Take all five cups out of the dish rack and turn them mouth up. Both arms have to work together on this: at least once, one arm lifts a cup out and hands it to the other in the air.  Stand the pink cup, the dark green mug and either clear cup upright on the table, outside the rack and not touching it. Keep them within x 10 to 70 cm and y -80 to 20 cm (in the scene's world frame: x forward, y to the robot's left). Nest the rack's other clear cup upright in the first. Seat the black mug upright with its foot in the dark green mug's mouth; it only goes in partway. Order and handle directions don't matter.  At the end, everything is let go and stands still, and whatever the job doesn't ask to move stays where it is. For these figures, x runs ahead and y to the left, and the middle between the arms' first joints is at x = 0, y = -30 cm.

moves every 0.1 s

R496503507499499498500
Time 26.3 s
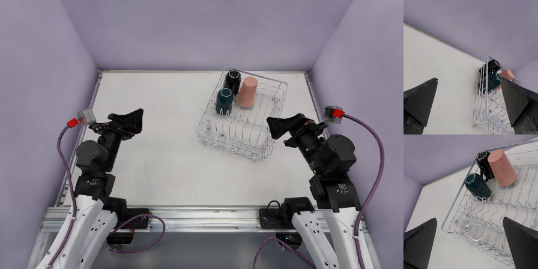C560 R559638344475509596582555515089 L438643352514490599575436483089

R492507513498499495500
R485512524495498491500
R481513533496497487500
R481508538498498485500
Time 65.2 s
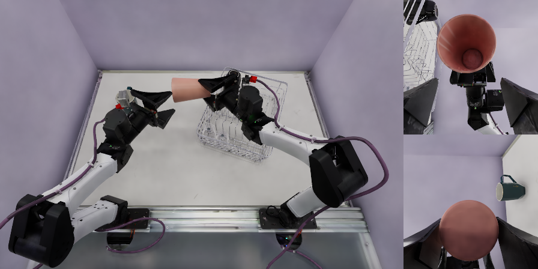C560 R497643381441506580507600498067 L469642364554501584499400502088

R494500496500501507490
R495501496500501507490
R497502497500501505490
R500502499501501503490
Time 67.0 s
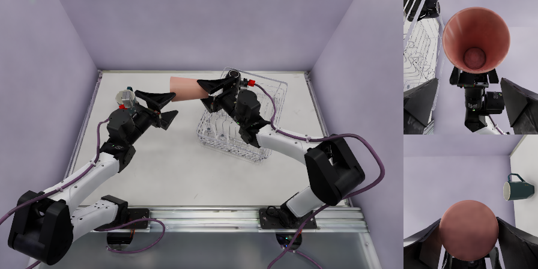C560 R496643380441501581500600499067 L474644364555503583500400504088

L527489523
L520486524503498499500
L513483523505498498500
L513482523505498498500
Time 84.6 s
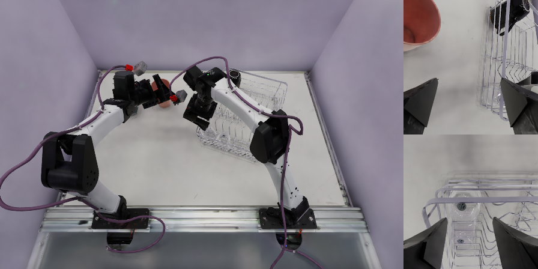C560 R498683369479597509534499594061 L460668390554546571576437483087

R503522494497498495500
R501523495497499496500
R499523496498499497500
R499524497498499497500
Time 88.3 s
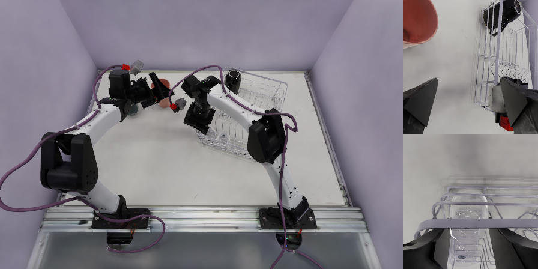C560 R498692367483598506532500595049 L459666390558543569570430484087

R500489500 L500483500496500484500
R501476500 L500482501496500484500
R502464500 L500481501497500484500
R504455500502502502490 L500480502497501484500
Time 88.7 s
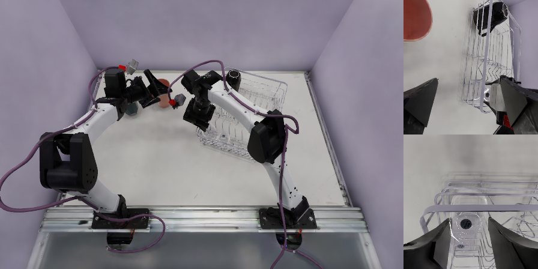C560 R497684369481598509532498595049 L459663390563538567560421488087

R508456497501504503490 L500480502498501484500
R510474493498504501490 L500484502499501487500
R512466494501509504490 L500484502499500488500
R512455496504513509490 L500484501498500488500
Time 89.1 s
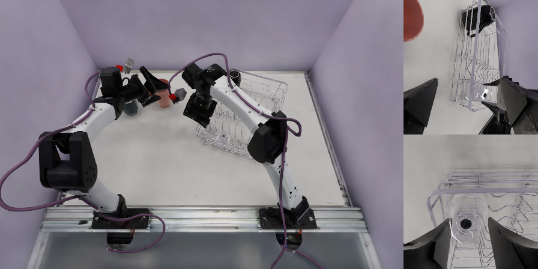C560 R498679368481598509534498594049 L458660390567533566552415490088

R511453497506513510490 L500486501498500489500
R511447498507515514490 L500486500498500488500
R508449500507517517490 L501485499498500487500
R504461502502518520490 L507484493497501485500
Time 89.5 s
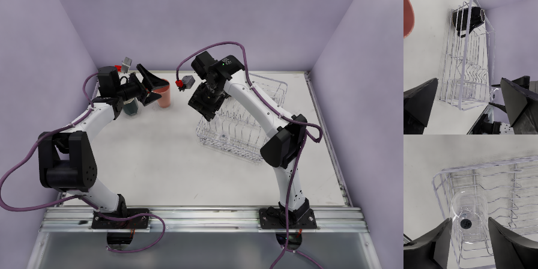C560 R503663367472594519547496588049 L459656390570527566542410492088

R500470505499519523490 L512486487496501484500
R495478507495517525490 L518489479495501483500
R490484507493516527490 L523490472495501482500
R486485507492515528490 L527483468497500482500
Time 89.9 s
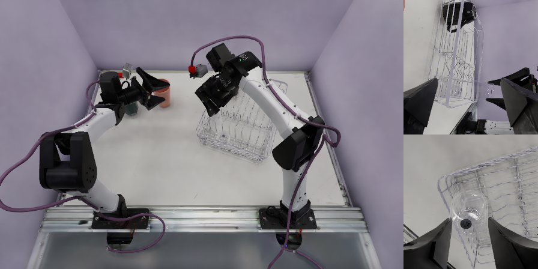C560 R505659369459589521562510578049 L462657386573523564529404500088

R485484506491514529490 L530474467499501481500
R484480507492514530490 L529470469501500481500
R484478508493514531490 L526472472500498481500
R485477508493514531490 L523477473499497482500
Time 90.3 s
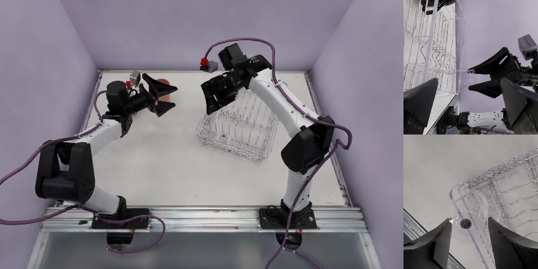C560 R505659370445581520569531565049 L472652377578513561514401502088

R484475509494514532490 L522479475498497483500
R483473510494513532490 L516480480499496486500
R484473511494513532490 L510481485500496488500
R484472511494513532490 L504485491501496491500
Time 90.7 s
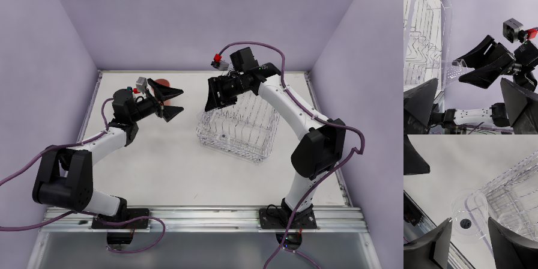C560 R504658371432570522569550552049 L478650372579507560504400505088

R485472511495513532490 L500488495502496494500
R486470511495513532490 L498491496502496496500
R486468512496512532490 L499493496502497497500
R487466513496512532490 L499495495501497497500
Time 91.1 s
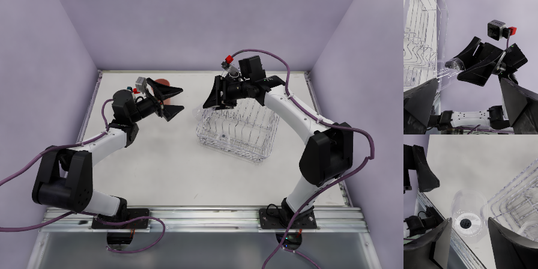C560 R502657373421554529561572533049 L478648372579504562500400505088

R488465513497512532490 L499495495501498498500
R489465512497513532490 L499496495501498498500
R491464512497513532490 L499495497
R492462513498513532490 L500497499
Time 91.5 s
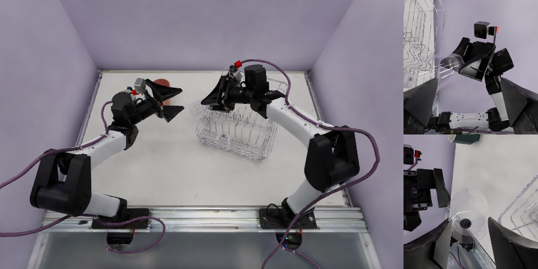C560 R500656374415538537546587516049 L477647371577501563499400504088

R493461514498513531490
R494461513498513531490
R496461513498514531490 L500502500
R497462513499515530490 L500502500
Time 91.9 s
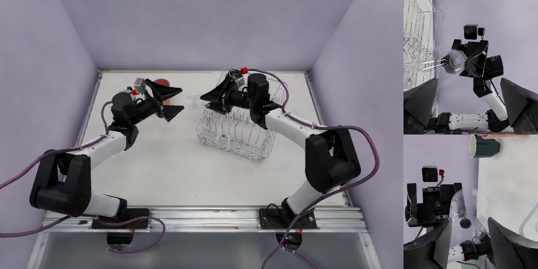C560 R499654377414522547526597502049 L477646371577501564498400504088

R497461512500515529490 L500502500
R498463510501512525490 L500502500
R497466507503509520490 L500502500
R496472504504505514490 L500502500
